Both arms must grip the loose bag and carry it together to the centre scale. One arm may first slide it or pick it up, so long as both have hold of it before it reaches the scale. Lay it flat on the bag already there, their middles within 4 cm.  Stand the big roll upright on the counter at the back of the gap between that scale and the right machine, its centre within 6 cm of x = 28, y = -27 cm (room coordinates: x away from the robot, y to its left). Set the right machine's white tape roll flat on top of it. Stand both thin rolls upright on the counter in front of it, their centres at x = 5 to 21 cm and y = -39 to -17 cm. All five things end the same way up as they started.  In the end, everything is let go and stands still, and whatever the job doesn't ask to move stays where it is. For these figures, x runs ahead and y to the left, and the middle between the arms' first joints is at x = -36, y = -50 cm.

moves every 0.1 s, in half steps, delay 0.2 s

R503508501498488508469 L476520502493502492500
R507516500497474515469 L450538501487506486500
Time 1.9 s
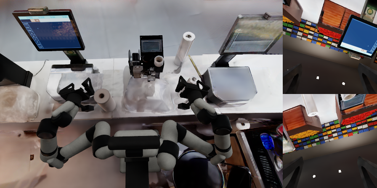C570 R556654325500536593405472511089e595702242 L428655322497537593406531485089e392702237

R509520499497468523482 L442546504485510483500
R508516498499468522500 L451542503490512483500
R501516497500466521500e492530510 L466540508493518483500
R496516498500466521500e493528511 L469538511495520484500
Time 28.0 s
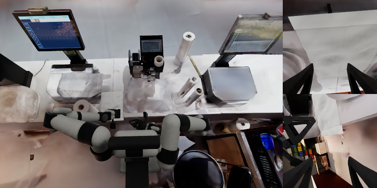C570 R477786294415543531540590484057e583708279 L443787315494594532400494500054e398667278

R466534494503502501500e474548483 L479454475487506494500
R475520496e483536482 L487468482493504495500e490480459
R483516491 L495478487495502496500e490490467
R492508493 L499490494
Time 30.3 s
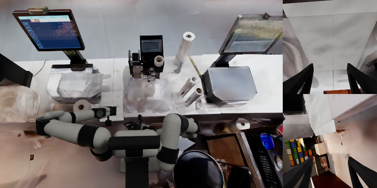C570 R468796292415543532540590485057e576721277 L438781321494594534400494499054e396664273

L505562541506496503500e508570530
L501562522
L500548507
L505532509
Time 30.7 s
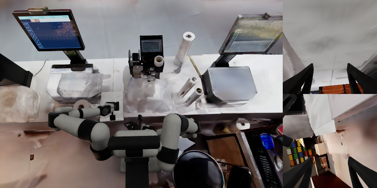C570 R468796292415543532540590485057e576721277 L440793333489590542401491494054e398677282

L505516509
L502512508
L499510494
L499510487
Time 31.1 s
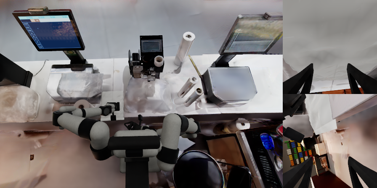C570 R468796292415543532540590485057e576721277 L440798334489590541401491494054e400682284

L500508477
L501508467
L502508452
L499510447
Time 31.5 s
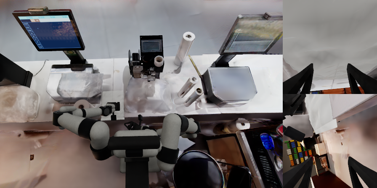C570 R468796292415543532540590485057e576721277 L441798334490590543400492494054e400682284

L497510451
L498510457
L496508465
L495508471e492506486
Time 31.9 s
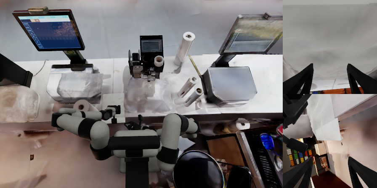C570 R468796292415543532540590485057e576721277 L442798327491590543400492494054e398682282

L494500478e492502486
L493494483
L492474491
L493458492
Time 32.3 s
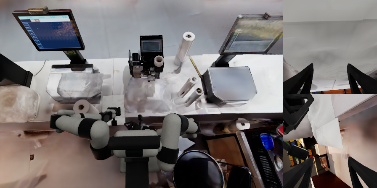C570 R468796292415543532540590485057e576721277 L443798323491590542400492494054e397681279

L485442479490502499500
L478438455479508496500
L474436451478508494500
L474438455480508493500
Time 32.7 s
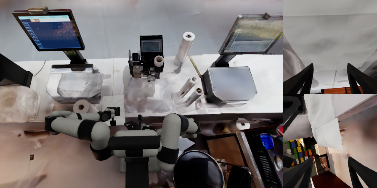C570 R468796292415543532540590485057e576721277 L442789320493592538400494497054e395674275

L478450458481506495500
L481460463484504496500
L489474474489504497500e494480466
L492482479492502498500e495490475
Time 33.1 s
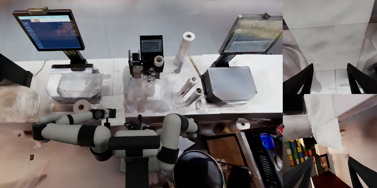C570 R468796292415543532540590485057e576721277 L438777312499597525400498504054e394661266

L494494490
L496500493
hold
hold
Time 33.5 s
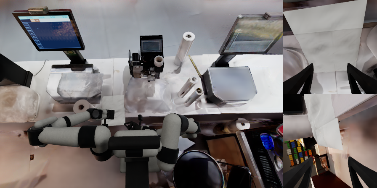C570 R468796292415543532540590485057e576721277 L437774308501598520400500506054e393658262

R497502502
R494506506
R486510513
R484514516499498498500
R473518518497496499500
R468522521497494499500
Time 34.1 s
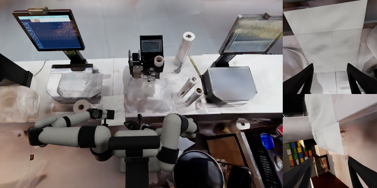C570 R466797295415542532540591486057e574722277 L437774308501598520400500506054e393658262

R468520521
R468518512
R473516504
R476514502
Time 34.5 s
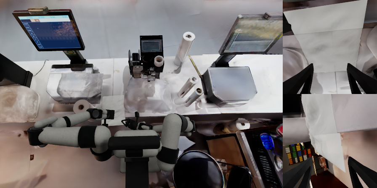C570 R461800299415543530541590488057e569725279 L437774308501598520400500506054e393658262

R484510500
R489508502
R496506498
R500506496e499506491
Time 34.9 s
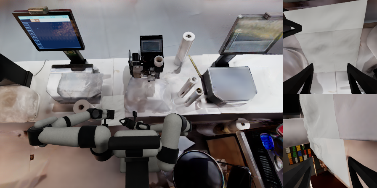C570 R457802300414542530540591488057e566728280 L437774308501598520400500506054e393658262

R500506496e502506492
R499504494
R499500494
R500502493
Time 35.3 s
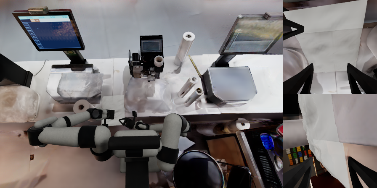C570 R456803301415543530540590486057e565729279 L437774308501598520400500506054e393658262

R500500496
hold
hold
hold
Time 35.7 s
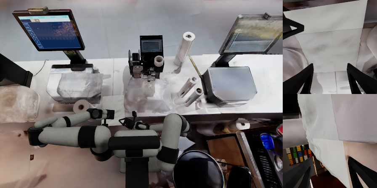C570 R456803300415543530540590486057e565729279 L437774308501598520400500506054e393658262

R500500500500500500460 L498500492500500500528
R500500500500500500460 L495500484500500500528
R500500500500500500460 L492498466502500499516
R500500500500500500476 L490498450
R513516499497502495481 L478498439
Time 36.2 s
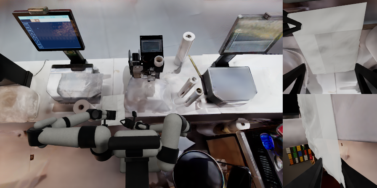C570 R455801300414541530539591487022e565729279 L437774306501598520400500506080e393657260

R515518498497502495482 L472496436
R513518499497502495482 L450498441507504505500
R513518499 L435500457515510505500
R513512499499502498490 L416502475518516508500
